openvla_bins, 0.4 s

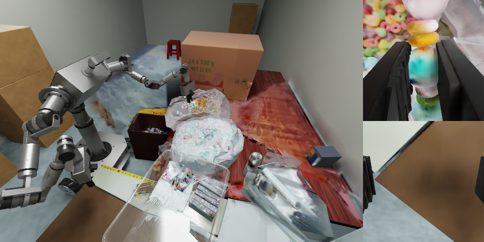R -469 293 827, -5 72 69, 42 64 -65, 72. L 73 -178 1400, 15 81 57, -63 52 -57, 16. Camera 968, 1 -76 -65

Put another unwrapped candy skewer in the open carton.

128 128 128 128 128 128 254 88 131 159 145 128 139 0
